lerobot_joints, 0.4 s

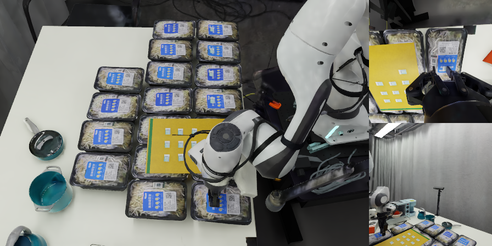R joints 28 16 8 -135 -6 152 43, 414 306 92, 0 -1 -100, 2 100 -1, 40. Camera 485 667 1036, 2 -54 -84, -100 -4 0
{"j1.pos": 28.4, "j2.pos": 16.4, "j3.pos": 7.5, "j4.pos": -134.7, "j5.pos": -6.4, "j6.pos": 151.6, "j7.pos": 43.0, "grip.pos": 45}

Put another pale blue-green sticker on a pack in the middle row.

{"j1.pos": 24.7, "j2.pos": 9.1, "j3.pos": 7.7, "j4.pos": -139.2, "j5.pos": -4.0, "j6.pos": 149.0, "j7.pos": 35.2, "grip.pos": 46}
